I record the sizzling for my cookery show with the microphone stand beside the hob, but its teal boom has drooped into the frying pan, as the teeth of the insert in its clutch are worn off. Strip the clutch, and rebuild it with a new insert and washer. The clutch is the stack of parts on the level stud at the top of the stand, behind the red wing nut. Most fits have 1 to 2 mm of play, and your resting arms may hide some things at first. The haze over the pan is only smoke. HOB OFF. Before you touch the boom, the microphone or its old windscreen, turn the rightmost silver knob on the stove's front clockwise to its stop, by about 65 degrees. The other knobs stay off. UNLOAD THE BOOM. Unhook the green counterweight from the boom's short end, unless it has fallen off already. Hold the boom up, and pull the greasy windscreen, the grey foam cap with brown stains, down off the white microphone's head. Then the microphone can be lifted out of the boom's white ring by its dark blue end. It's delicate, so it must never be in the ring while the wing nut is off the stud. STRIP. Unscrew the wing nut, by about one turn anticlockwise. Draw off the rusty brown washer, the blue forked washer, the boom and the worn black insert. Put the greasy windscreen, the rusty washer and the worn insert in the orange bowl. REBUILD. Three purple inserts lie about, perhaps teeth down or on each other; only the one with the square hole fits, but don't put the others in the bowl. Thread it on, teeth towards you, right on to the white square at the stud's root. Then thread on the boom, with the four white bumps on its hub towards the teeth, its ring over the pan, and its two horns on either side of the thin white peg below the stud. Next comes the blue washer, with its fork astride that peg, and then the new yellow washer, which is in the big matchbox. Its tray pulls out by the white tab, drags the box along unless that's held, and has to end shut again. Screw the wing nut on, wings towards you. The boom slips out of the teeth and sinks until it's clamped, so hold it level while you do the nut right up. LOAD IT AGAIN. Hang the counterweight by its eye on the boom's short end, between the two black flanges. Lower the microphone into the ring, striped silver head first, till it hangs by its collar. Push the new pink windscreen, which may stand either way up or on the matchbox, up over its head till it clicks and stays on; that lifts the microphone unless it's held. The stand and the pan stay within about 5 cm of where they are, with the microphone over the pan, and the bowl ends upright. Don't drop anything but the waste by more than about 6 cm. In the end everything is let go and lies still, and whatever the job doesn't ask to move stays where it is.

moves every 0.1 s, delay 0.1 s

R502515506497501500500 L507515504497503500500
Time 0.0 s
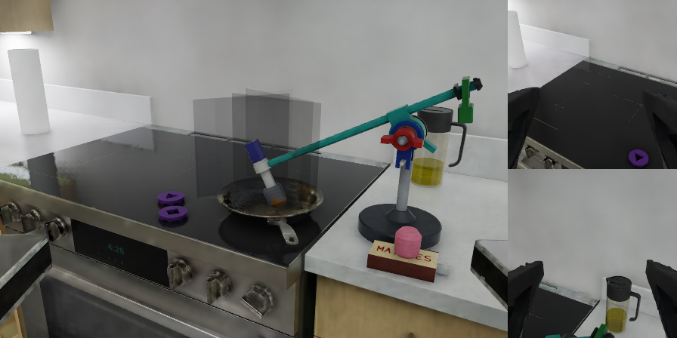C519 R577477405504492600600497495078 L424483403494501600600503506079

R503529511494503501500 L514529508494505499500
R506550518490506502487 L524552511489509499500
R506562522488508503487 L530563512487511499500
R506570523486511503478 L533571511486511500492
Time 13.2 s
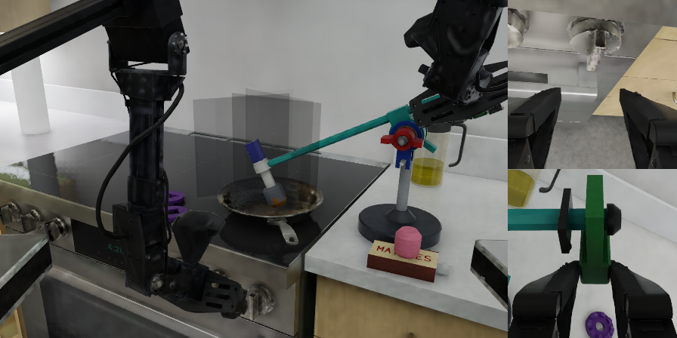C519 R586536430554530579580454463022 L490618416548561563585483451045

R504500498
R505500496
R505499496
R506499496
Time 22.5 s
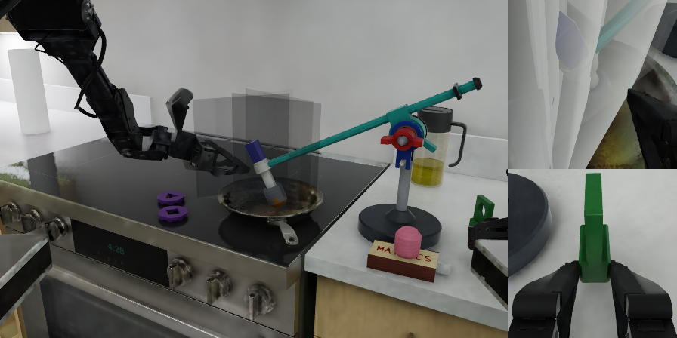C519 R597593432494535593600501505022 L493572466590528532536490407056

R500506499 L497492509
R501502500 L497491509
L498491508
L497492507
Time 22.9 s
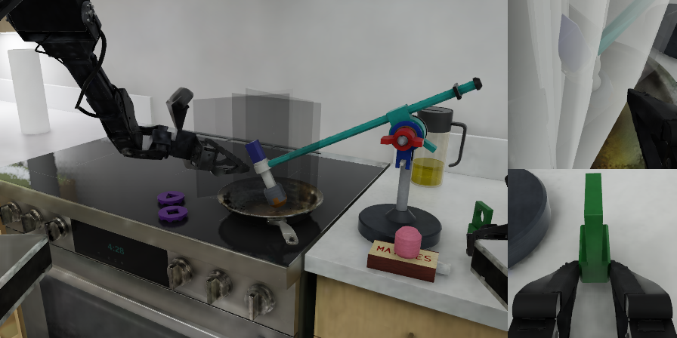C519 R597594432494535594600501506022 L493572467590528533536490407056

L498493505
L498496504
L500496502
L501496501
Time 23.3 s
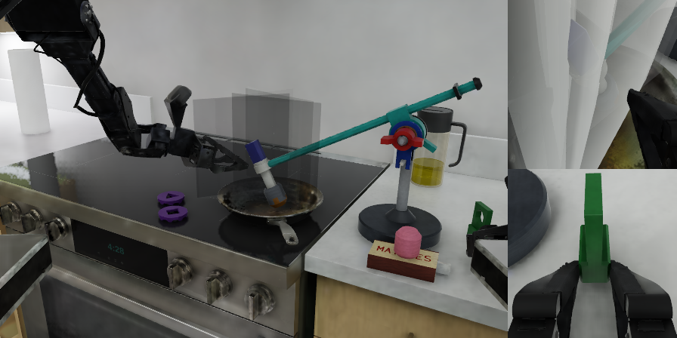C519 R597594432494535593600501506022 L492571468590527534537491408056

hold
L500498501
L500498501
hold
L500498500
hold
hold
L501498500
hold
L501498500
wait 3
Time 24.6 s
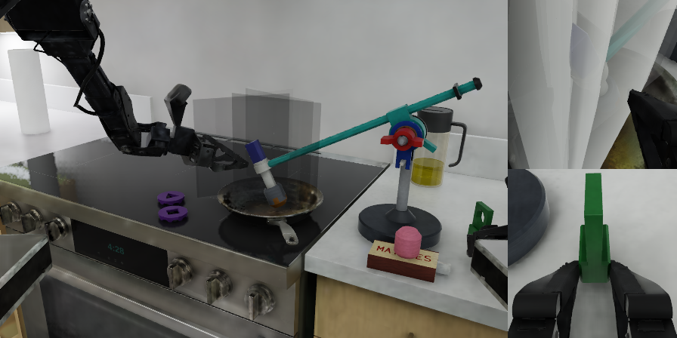C519 R597594432495535594600501505022 L492570469590527534537491408056

hold
R499502500 L509506504
R499505500 L516512509500501501500
R499506500 L521518509
R499507500 L527523503
R499505500 L527521500
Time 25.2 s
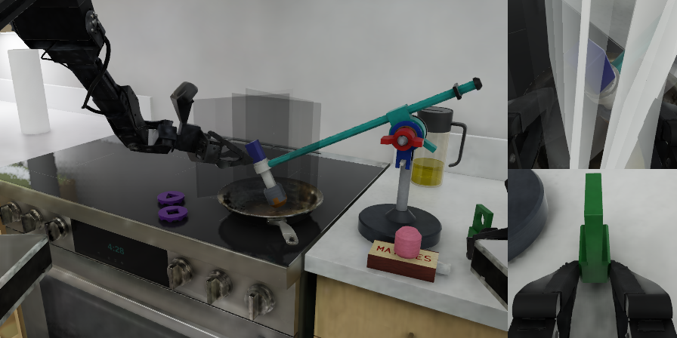C519 R597596432495535594600501505022 L496570473590526535538493408056

R499503500 L523520500
R498501499 L515517499
R498500500 L508514497
R498500500500500500523 L504513496
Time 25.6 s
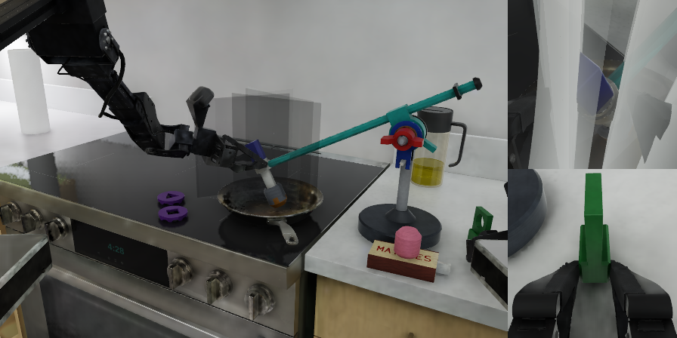C519 R597596432495535594600501505022 L502572475590527534537493407056

R498501499500500500523 L503513495
R499500500500500500516 L503514494
R498501500 L502514495
L503509497
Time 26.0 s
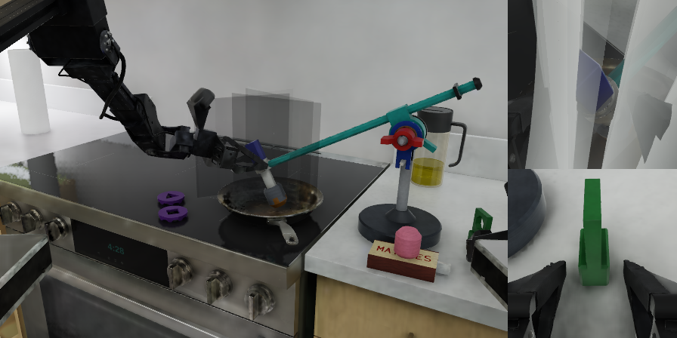C519 R598596432495534594600501505043 L501574474590527534537493407056

R499502499 L503506497
L503503497
L501501498
hold
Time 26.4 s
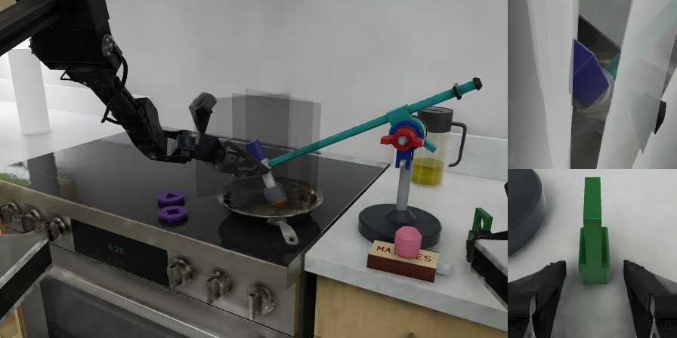C519 R598597432495535594600501505043 L502575474590528533537492407056

R499493489 L501500499500500500465
R499486477 L500501500500500500465
R497476471 L500500500500500499478
R498468472502502501500 L498500501500500500484
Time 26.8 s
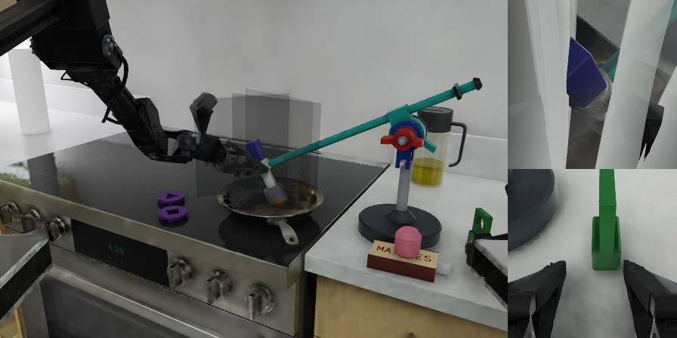C519 R596594425494536593600501506043 L503575473590527533536492407038

R477459480503500502500 L499501500500500500484
R458452488503498503500 L499500501500499500484
R440452505505495502508 L497492501502500503490
R430459516506493502508 L493482502504500507490
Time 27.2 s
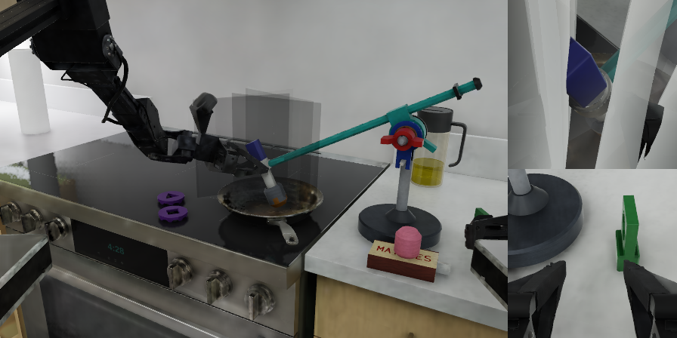C519 R584580421492533594600504507046 L503575473590528533537492407038

R428469524507492501509 L492472503505500510490
R430475527507493500505 L491463506507500512490
R431482530506494500507 L492460506508500512490
R430486533506495499505 L493460505508500512490
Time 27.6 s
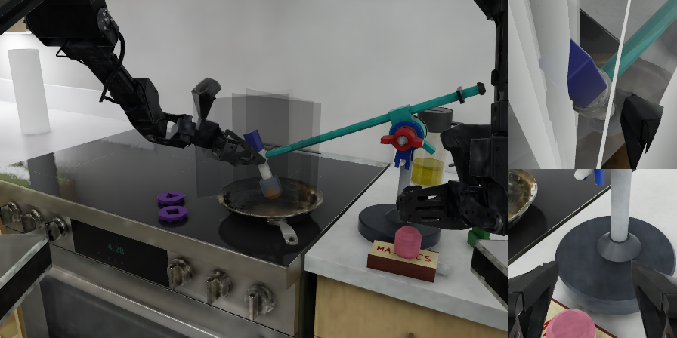C519 R558573429482527595598504518056 L500568474586537535537500407038

R431486535506496499506 L495461504508501511490
R431484536505496499500 L496459503508501511490
R432478540505496500500 L497459502508500511490
R434475542505496499500 L498458502508500512490
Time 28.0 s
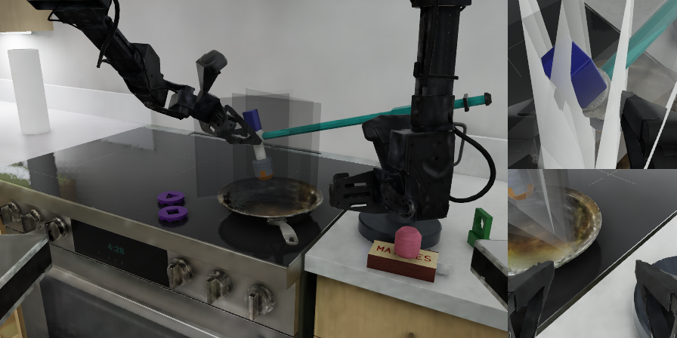C519 R533570439476523594597500525062 L499557475581546538537511408038

R438472545505496500500 L499462501507501511490
R442470546504497500500 L500464501507501509490
R449470543504497500500 L501473500505501505490
R455469539504497501500 L502482499503501503490
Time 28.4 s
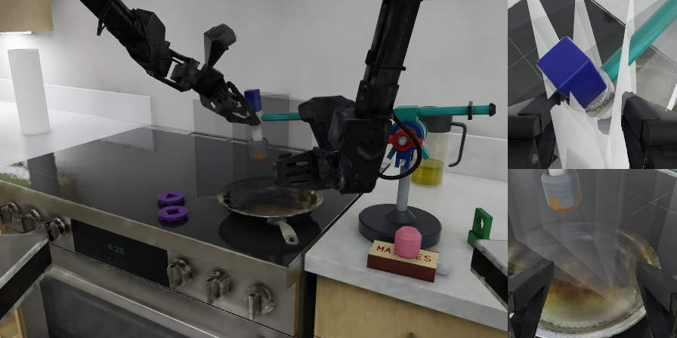C519 R512565452471522593595497530062 L498549475576552540534520408038

R466473532504497501500 L501487500
R474475526504498501500 L501489500
R484481517503499501500 L502486501503500500490
R491485510503500502500 L501488501
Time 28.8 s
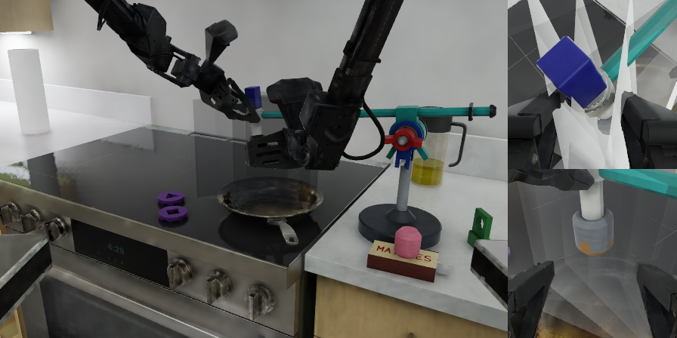C519 R503560460469520593594496533062 L498548475575553540534520408038

R495488506503500502500 L502489500
R497490506 L501492500
R497490505 L501495500
R497490505 L500497500
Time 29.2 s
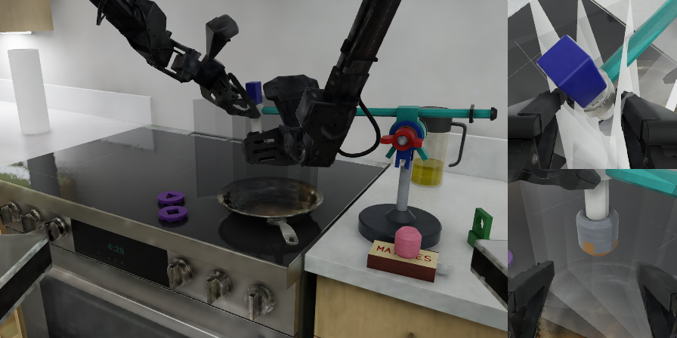C519 R502559461469519593595496532062 L498546475575552540534522409038

R499492504
R498495502 L502497500
R499496501 L501498501
R499495501
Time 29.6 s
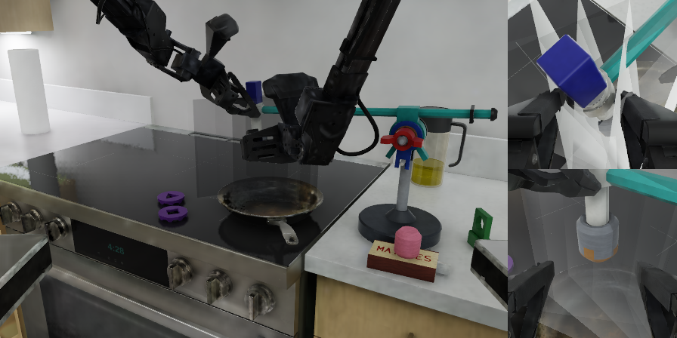C519 R502558461469518593595496532062 L498546475575552541534522409038

R499497501
R499496501
R500498501
R500498500
R499498500
R500498501
hold
R500498501
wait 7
R499503512
R496507524
R498514527
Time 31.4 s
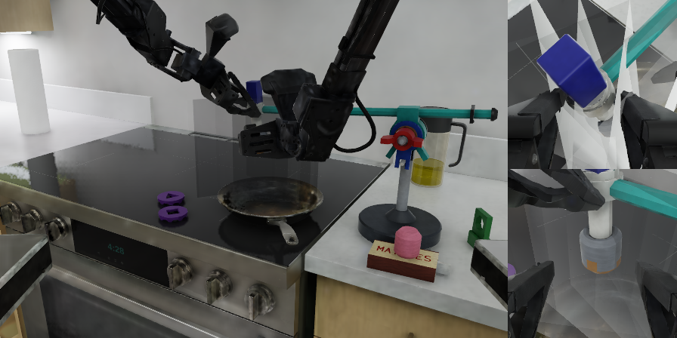C519 R499555465467515593594497533062 L498546475575552541534522409038

R500520526497501498500
R502519524497501498500
R502518522498501498500
R503516513
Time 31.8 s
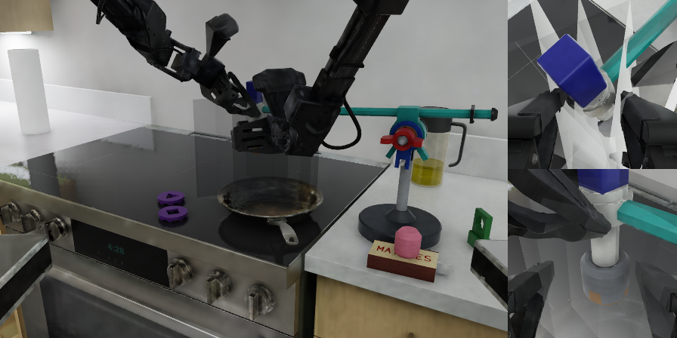C519 R496557474467516593594498533062 L498546475575552541534522409038

R506514506
R506513502
R506513501
R507513500498501498464
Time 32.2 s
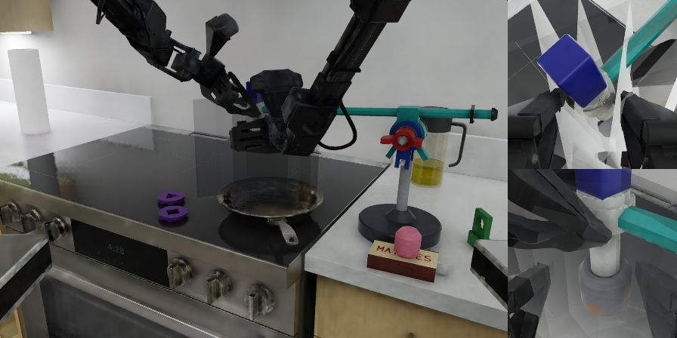C519 R496558475467516593594497533062 L498546475575552541534522409038

R507513500498501498464
R506510500498501499477
R502508499498500499487
R500507498499500500487
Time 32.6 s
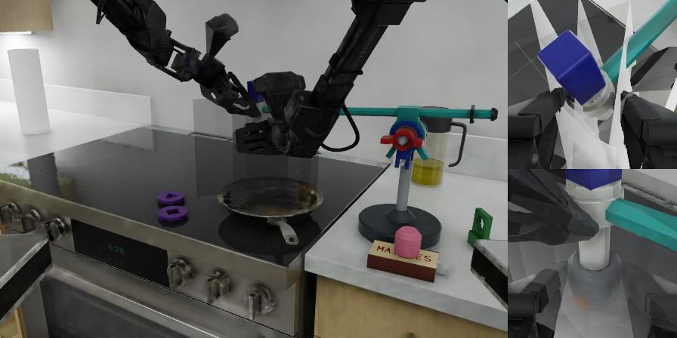C519 R498559476468516593594496533040 L498546475575552541534522409038

R501506498499500500487
R500505498
R501506500
R500511499
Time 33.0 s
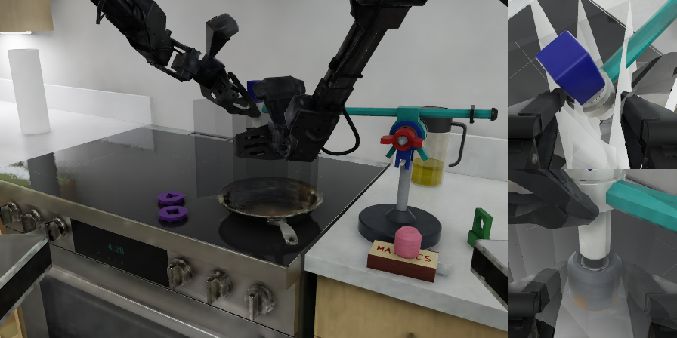C519 R498563475469518593594496533040 L498546475575552541534522409038

R500512500
R500514501
R500515502
R499514502
